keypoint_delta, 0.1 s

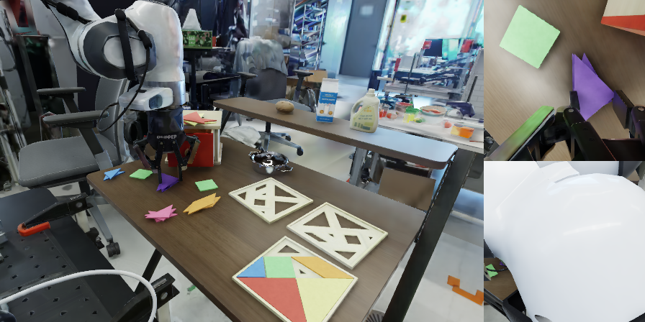R -153 299 565, 0 100 0, 95 0 32, 41. Camera 318, 2 41 91, 100 -4 0

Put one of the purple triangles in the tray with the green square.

R502482489538501511462501487
